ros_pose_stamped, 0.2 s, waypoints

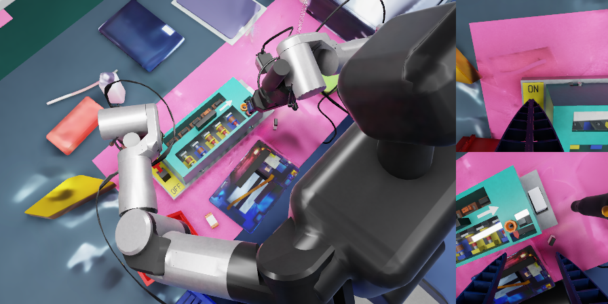R 314 -114 158, 23 -1 -97, -43 -90 -10, 72. L 477 192 101, 13 -1 -99, -5 -100 0, 0. Camera 62 298 1150, 23 -24 -94, -73 -69 0
right_pose: {position: {x: 0.3135, y: -0.1145, z: 0.1584}, orientation: {x: -0.967, y: 0.227, z: -0.116, w: 0.024}}
right_gripper: {position: 0.0721}
left_pose: {position: {x: 0.4770, y: 0.1923, z: 0.1009}, orientation: {x: 0.998, y: -0.025, z: 0.065, w: 0.002}}
left_gripper: {position: 0.0000}

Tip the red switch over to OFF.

right_pose: {position: {x: 0.3544, y: -0.1316, z: 0.1788}, orientation: {x: -0.908, y: 0.407, z: -0.090, w: -0.032}}
right_gripper: {position: 0.0716}
left_pose: {position: {x: 0.4587, y: 0.1931, z: 0.0868}, orientation: {x: 0.996, y: -0.028, z: 0.087, w: 0.006}}
